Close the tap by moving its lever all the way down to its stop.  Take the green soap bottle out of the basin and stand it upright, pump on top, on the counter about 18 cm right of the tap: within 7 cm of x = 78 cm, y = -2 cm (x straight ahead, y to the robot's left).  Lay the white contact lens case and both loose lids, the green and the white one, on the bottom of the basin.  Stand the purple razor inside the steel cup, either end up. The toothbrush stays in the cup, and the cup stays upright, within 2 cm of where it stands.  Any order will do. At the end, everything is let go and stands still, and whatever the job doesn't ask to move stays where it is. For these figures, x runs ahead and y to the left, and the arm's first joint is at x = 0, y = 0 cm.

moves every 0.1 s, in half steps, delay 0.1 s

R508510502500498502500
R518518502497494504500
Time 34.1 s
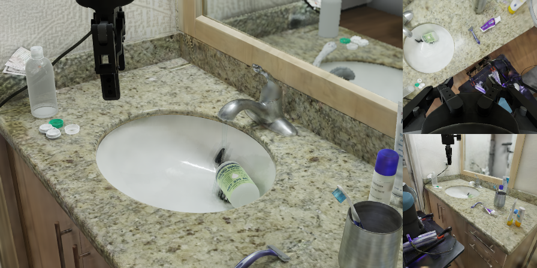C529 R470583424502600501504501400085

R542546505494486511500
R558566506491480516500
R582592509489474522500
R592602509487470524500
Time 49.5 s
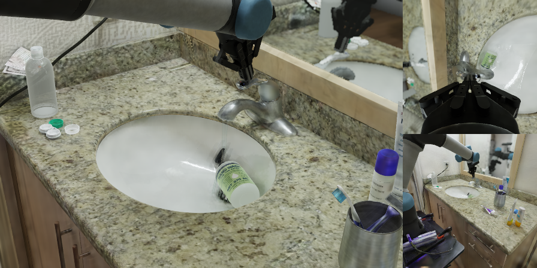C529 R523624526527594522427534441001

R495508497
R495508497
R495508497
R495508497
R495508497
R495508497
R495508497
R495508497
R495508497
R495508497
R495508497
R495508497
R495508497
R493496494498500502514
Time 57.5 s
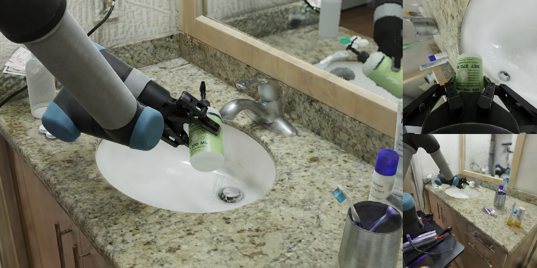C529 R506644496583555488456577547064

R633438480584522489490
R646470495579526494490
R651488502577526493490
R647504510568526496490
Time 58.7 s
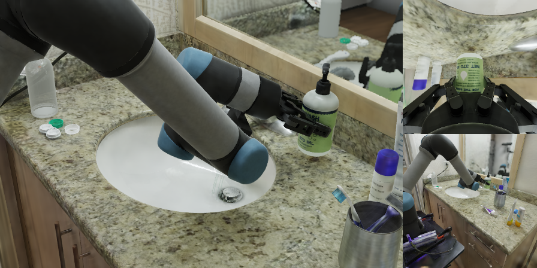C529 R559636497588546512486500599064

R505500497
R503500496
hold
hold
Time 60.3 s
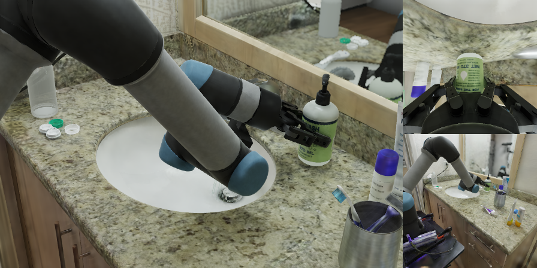C529 R559642496588545512486500599064

hold
R498500502500500502521
R500500502500500502521
R500498502500500500521
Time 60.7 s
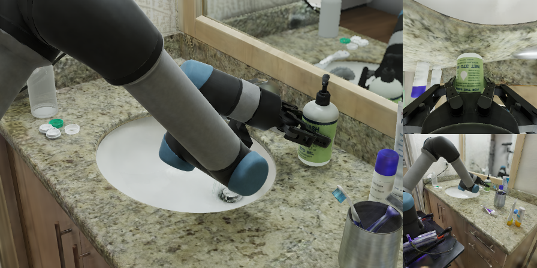C529 R559642496588546512486500599068

R500498502500500498513
hold
hold
hold
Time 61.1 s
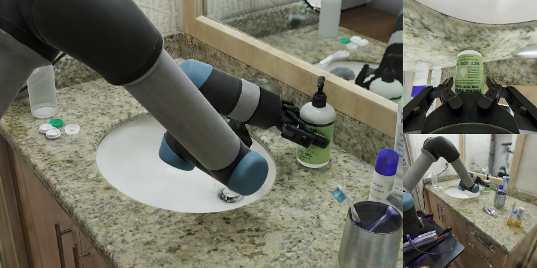C529 R559642496588545512486500599085

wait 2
R488492498
R476486497
R444468493500498502500
R420456492
R384458497499496514500
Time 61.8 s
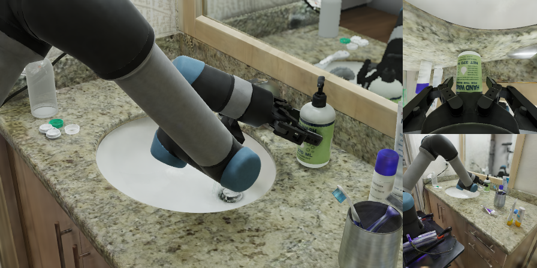C529 R553639496588546512486500599085

R366472507499496522500
R350488516499494535500
R348498522499492536500
R347504528496492540500
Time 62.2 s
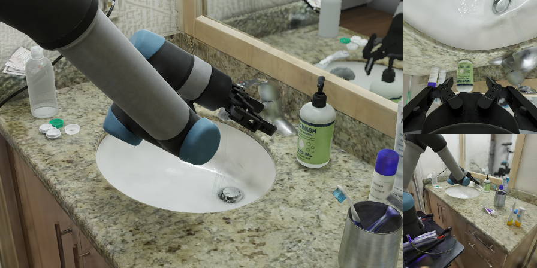C529 R529635497580559515483499598085

R347504530496492540500
R348506534494496540500
R350508537494496538500
R350510543492498537500
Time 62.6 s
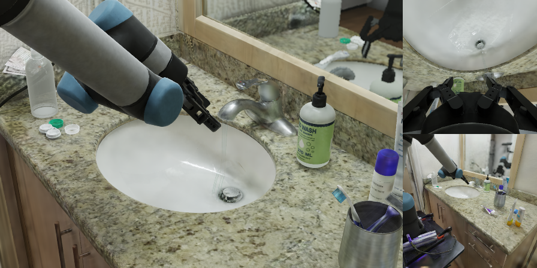C529 R502637503562577515479498598085

R352508547492498537500
R353508549490500537500
R355510550490500537500
R355510550490500537488
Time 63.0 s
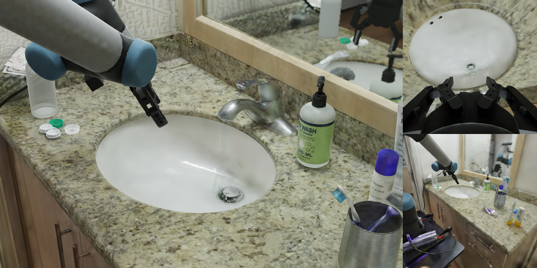C529 R476639511542590510479499598085

R355512552492498537488
R355514552490498537478
R355516552490498539489
R368516546491500535481
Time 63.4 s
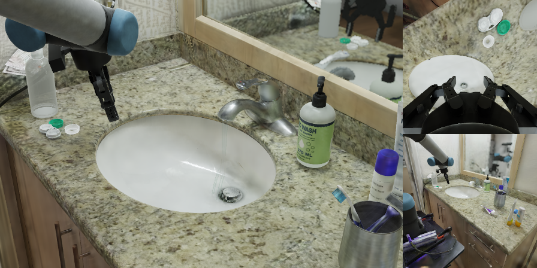C529 R450642520520598505478499598066

R381516541492500531491
R419530528494500521488
R447546522495500515500
R478548508499500506500
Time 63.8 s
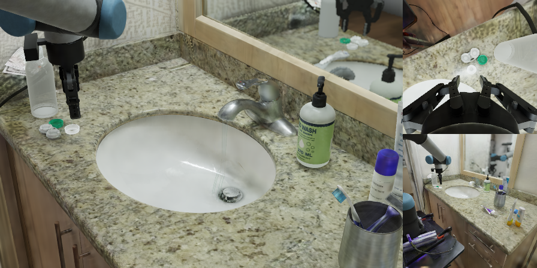C529 R430646527502600500478500597051

R491536504
R498518500
R500510500
R498504498
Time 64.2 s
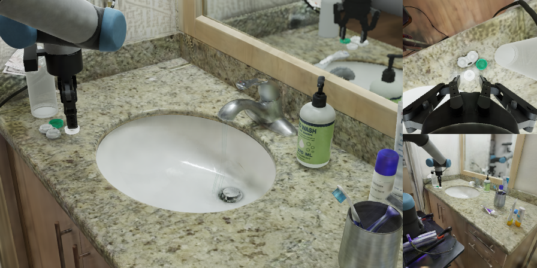C529 R428651528500600500478500597050

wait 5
R500508498
R500516498
R500520498
R500518498
R500512498500500500495
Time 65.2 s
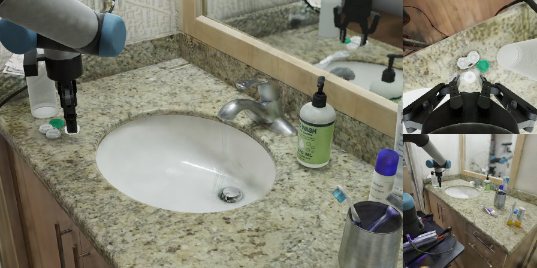C529 R428654528500600500478500597050

R500510500500500500495
R500504500500500500491
R500504500
R500498500500500500460
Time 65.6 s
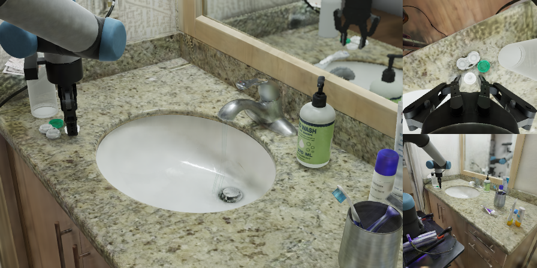C529 R428656528500600500478500597042

R500494500500500500460
R500494500500500500463
R502496500500500500471
R502496502500500500471
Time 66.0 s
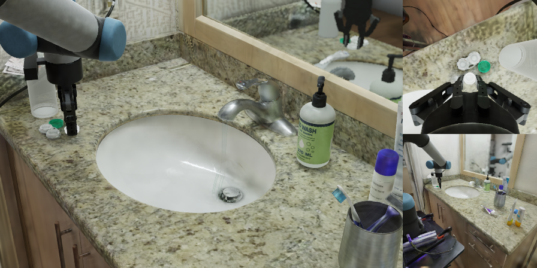C529 R428656527500600500478501597029

R502496502500500500471
R502496502
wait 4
R500484500
R500472498
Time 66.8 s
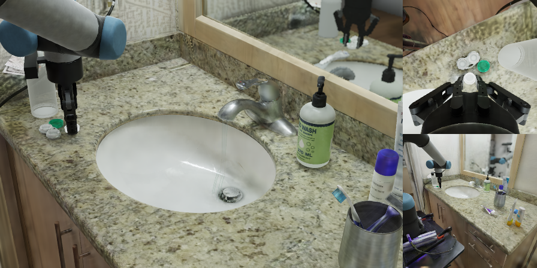C529 R428655528500600499478501597029

R518458491
R533454486
R575474473
R602498462498500498490
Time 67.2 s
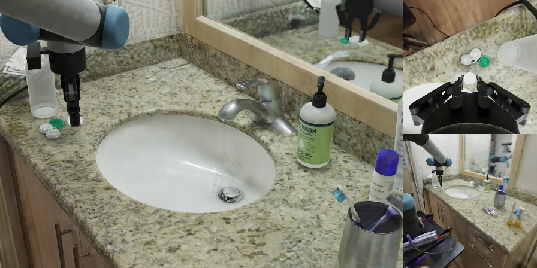C529 R432649526500600499478501597029

R631526449
R636536446499500496490
R638552443
R634564444499500496490
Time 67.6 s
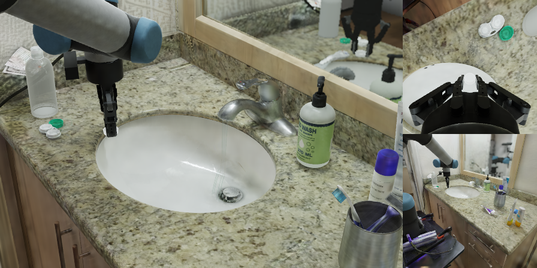C529 R454653518502600499478502597029

R630576445496500497490
R627580448495500497490
R625584450494500499490
R627586450492500498490
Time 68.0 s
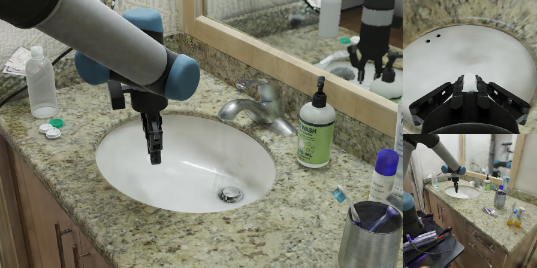C529 R477665509504600497478504597029

R618582455492500500490
R612576462492500500490
R584566470494500501490
R564560476494500501490
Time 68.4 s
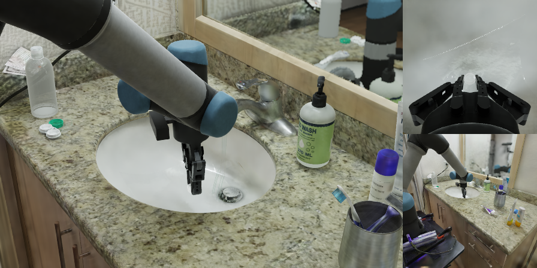C529 R498679501504600493478508597029

R536554485
R524552491
R509544494
R505536495
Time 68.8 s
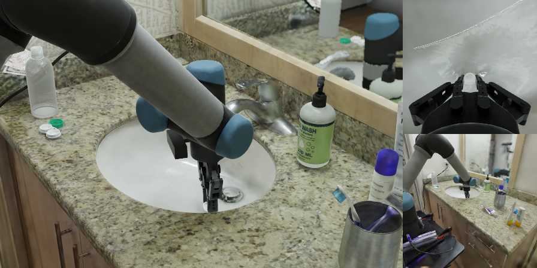C529 R504688499504599491477510597029

R503522496
R501514496
R501506496500502500514
R501502496500502500512
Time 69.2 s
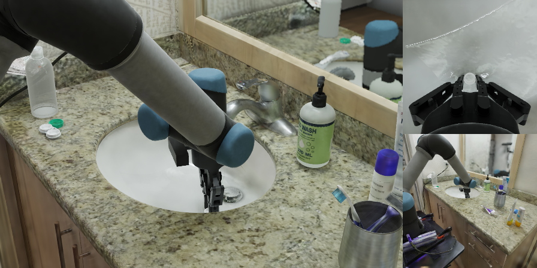C529 R505691499504599491478510597029

R501502496500500500512
R499504496498500500505
R499502496
R498502498
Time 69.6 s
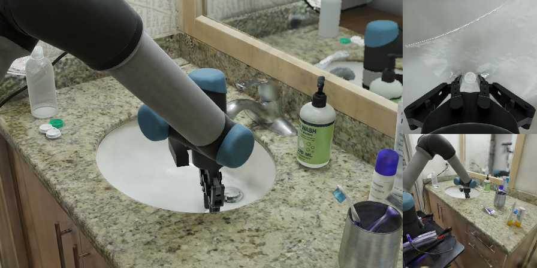C529 R505691498504599490478510597041

hold
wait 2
R500486500
R498472502
R486438509504494499507
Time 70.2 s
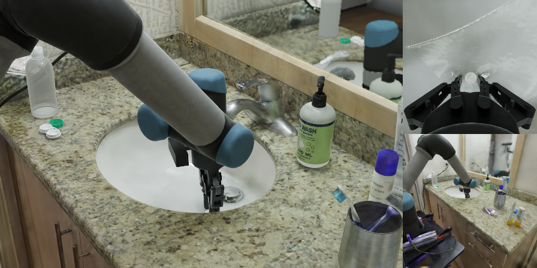C529 R505691498504599490478511597041

R472414515506488499507
R433402527513470495507
R401408533518458493500
R374414539522446490500
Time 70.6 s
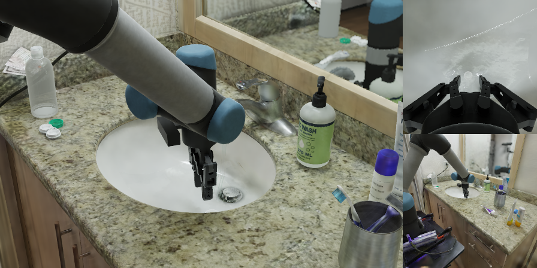C529 R498677501506600495468507595049

R371416543522446492500
R368420546520444494500
R367424550517446495500
R367428552513448497500
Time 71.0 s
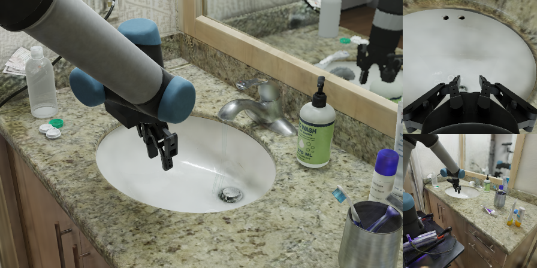C529 R475663508509599511439497579049

R364430556511448496500
R364438558507448493500
R361442559507446493500
R359454559508446491500
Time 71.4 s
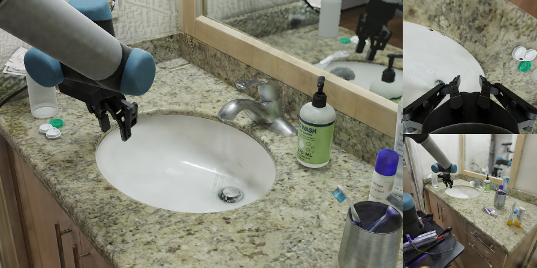C529 R451652518507598519416495555049

R359460559508444491500
R373472553506450491500
R388476550506456493500
R422504541503470495500
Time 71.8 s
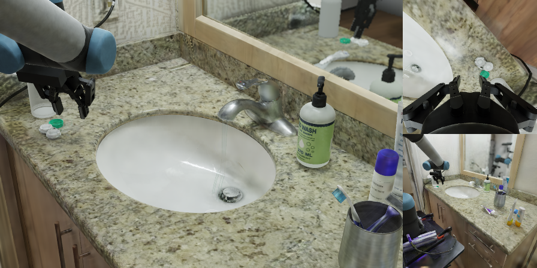C529 R427646528505597525403498525049

R446526536503478496500
R477538524502490498500
R489530516
R498516508
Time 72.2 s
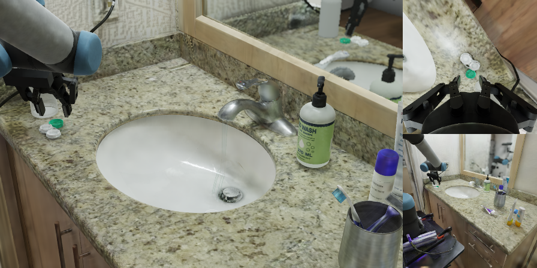C529 R418650533503596527401500513049

R499508504
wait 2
R497508505
R496514507
R496518509
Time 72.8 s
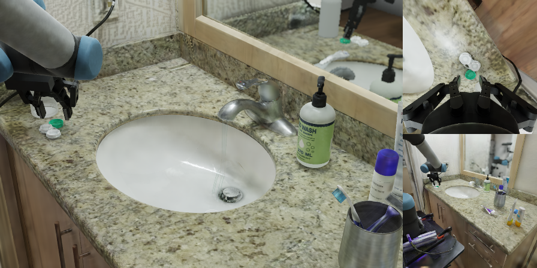C529 R418652534503596527401500513049

R498516508
R499512506500500500495
R500508502500500498495
R500504502500500498492
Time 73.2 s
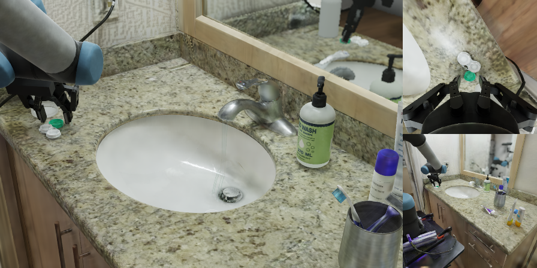C529 R418655535503596527401500513046

hold
R498500500500500500460
R498496500500500500460
R498496500500500500462
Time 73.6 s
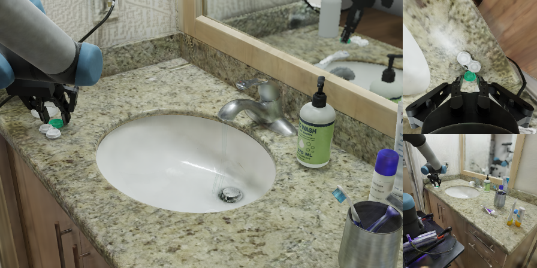C529 R418655535504596528401500513033

R500498500498500500470
R500496500500500500470
R500496500500500500470
hold
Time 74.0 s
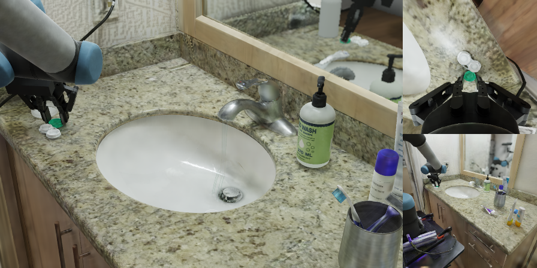C529 R418655535504596527401500513029

hold
hold
R501488496
R499476494
R514458482
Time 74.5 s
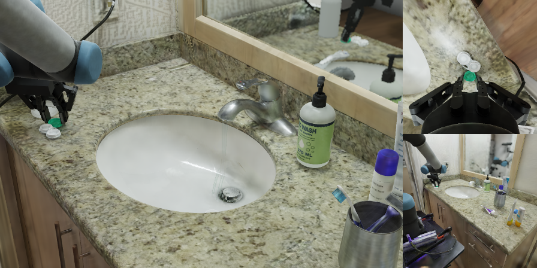C529 R418654535504596527401500513029

R528450475
R568462467
R597484465500500502490
R629508459
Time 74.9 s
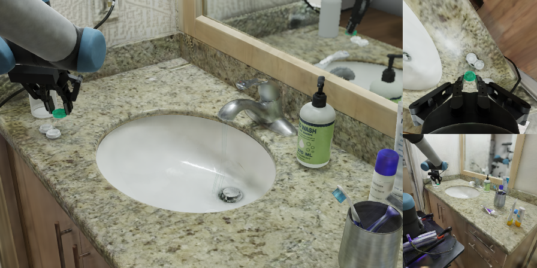C529 R424646531504596527401500513029

R636516456499500504490
R638532455
R634544454
R628562455
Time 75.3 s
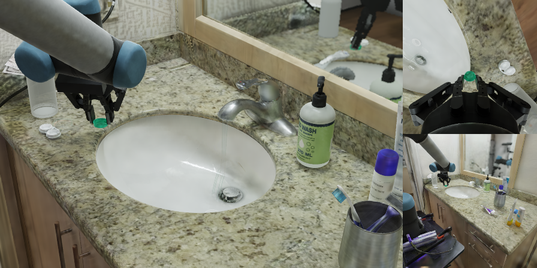C529 R448650524502596527401499512029

R625572456
R621582459498500502490
R621584459
R615590458496500499490
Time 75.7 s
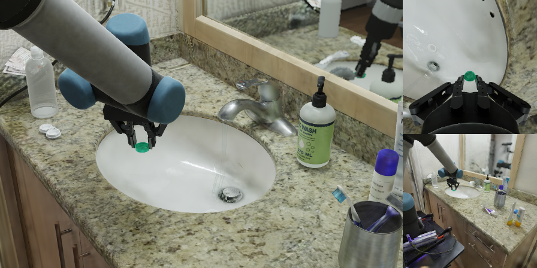C529 R470662516502596527401499512029

R614590460
R601586464
R594578468
R568566479
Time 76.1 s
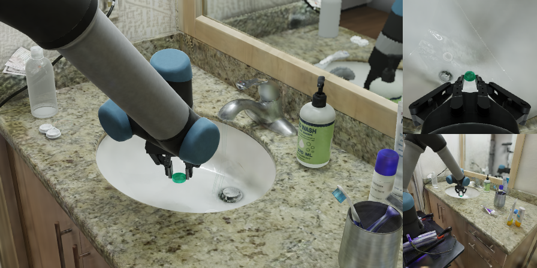C529 R489677510503597526401499512029

R551558488
R527552497
R520550502
R509542506
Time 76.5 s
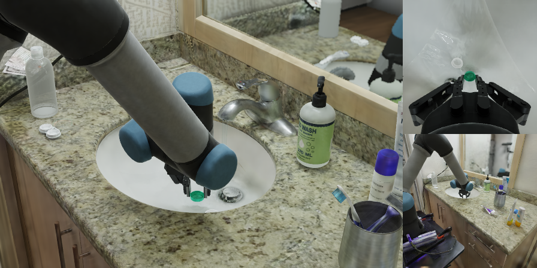C529 R497687508503597526401499512029

R505534505
R504520503
R502512500
R502504500498500500514
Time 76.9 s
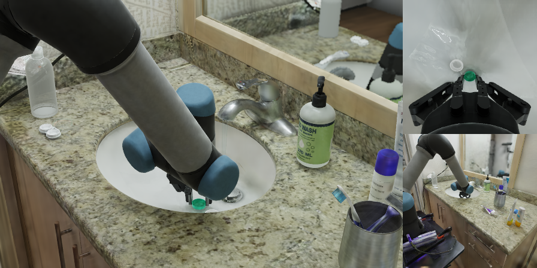C529 R498691509503597526401499512029

R500504498498500500512
R500502498498500500512
R498504498500500500505
hold
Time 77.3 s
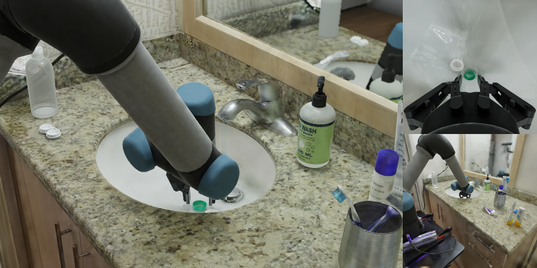C529 R498691509503597525401500512042

hold
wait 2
R500488498
R499476494
R490442490500496502507
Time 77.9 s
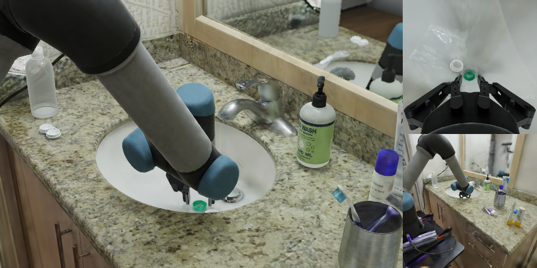C529 R498691509503597525401500512041

R480418488498494500507
R445400501494482499507
R416402513492474498500
R389406524490464500500
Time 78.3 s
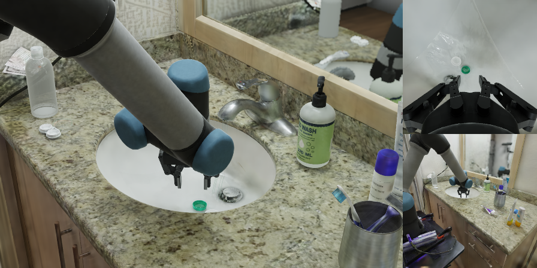C529 R492678508501597523400500506049

R384408527490462500500
R379412530488462498500
R377414532488462498500
R373420531490464498500
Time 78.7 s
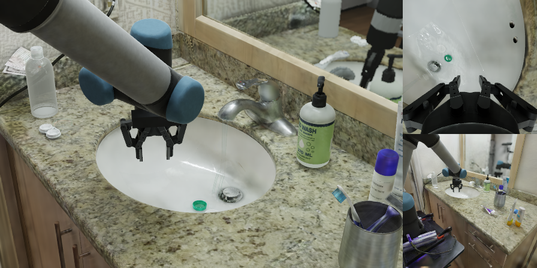C529 R471663512497599515401499483049

R373424533490462498500
R366432534491462496500
R365440533491460494500
R363454531491460492500
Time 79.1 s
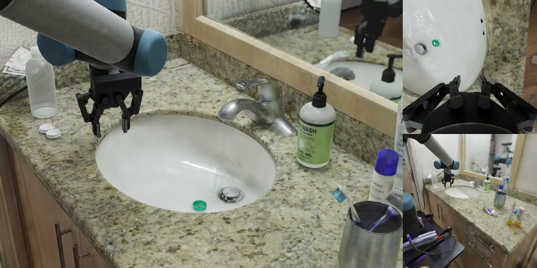C529 R448651517495600507408498461049

R365464531493460493500
R378476528493466493500
R393484525495470495500
R427510516497480495500
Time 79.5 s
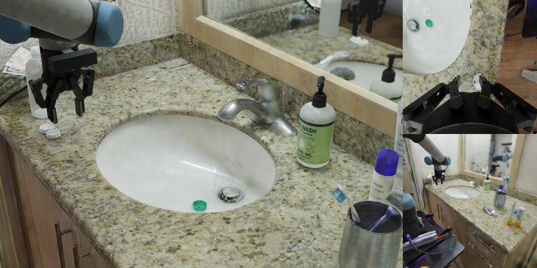C529 R425646522498600501419499441049

R451532512498486498500
R478540506498494498500
R489532504
R496516499
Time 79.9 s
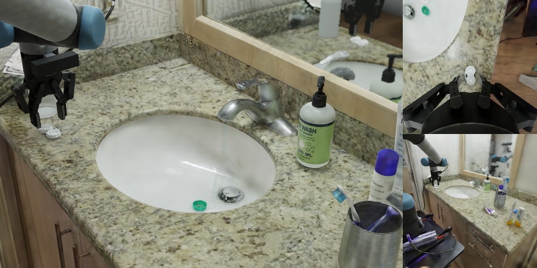C529 R417650524500600500424500435049

R498508500
hold
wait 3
R498508500500496500500
R496516499500492500500
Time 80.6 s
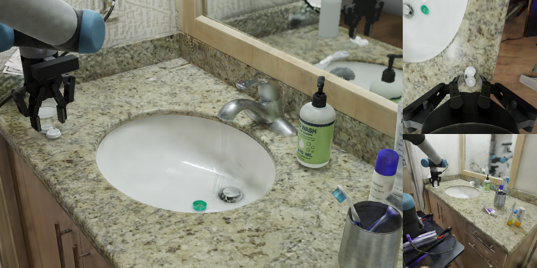C529 R417652524500600500424500435049

R496520499500492500500
R496518499
R498514500
R498510500
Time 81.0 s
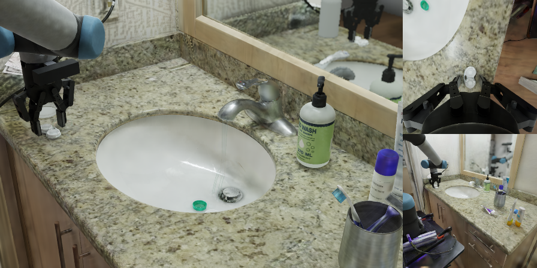C529 R417655524500600500427500432049

R498506500500500500493
R498504498500500500493
R498500498500500500460
R500498498500500500460
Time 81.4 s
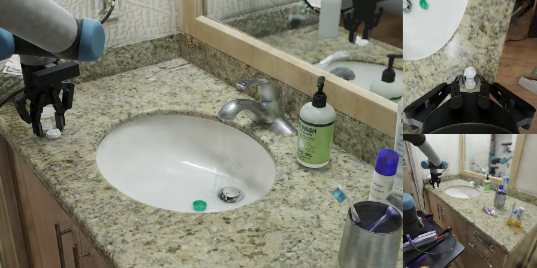C529 R417656524500600500427500432040

R500496500500500500461
R500496500500500500469
R500496500500500500469
R500496500500500500469
